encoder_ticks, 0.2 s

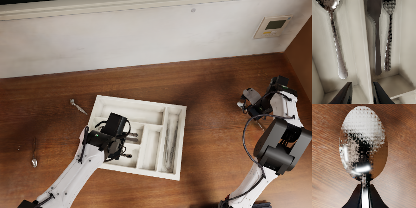R joints -32 127 101 -56 -6 -59, 398 -478 46, 15 3 -99, 44 -90 4, 8. L joints -26 89 63 -49 -7 -95, 301 127 107, 26 -1 -96, 91 -34 25, 23. Camera 59 -16 917, 45 -3 -89, -10 -99 -2
1682,3498,3200,1405,1976,1381,8,1753,3058,2761,1494,1974,968,23

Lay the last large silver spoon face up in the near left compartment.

1711,3410,3166,1393,1934,1476,0,1772,3006,2742,1532,2076,1041,22
